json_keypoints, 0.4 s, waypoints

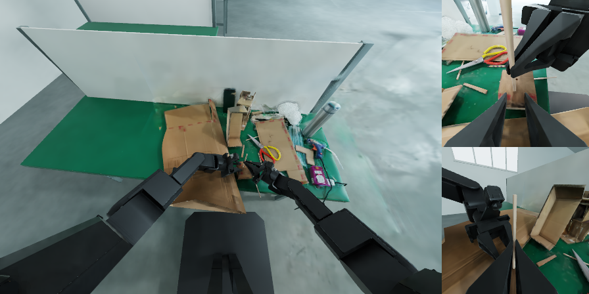R 464 -87 136, 59 81 0, 81 -59 1, 3. L 464 -62 83, 9 -86 -50, -99 -10 -1, 30. Base. Camera 219 26 701, 50 0 -86, 0 -100 0
{"right": {"points": [393.1, -183.6, 136.1, 454.8, -80.1, 136.1, 473.5, -93.8, 136.3]}, "left": {"points": [452.8, 41.4, 142.7, 439.1, -64.4, 82.4, 488.6, -59.4, 83.0]}, "base": [0.0, 0.0, 0.000]}

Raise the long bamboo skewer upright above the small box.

{"right": {"points": [393.1, -183.8, 131.9, 456.3, -81.3, 131.4, 472.4, -93.1, 131.6]}, "left": {"points": [452.8, 42.2, 140.5, 439.3, -63.2, 79.6, 488.6, -58.2, 80.0]}}
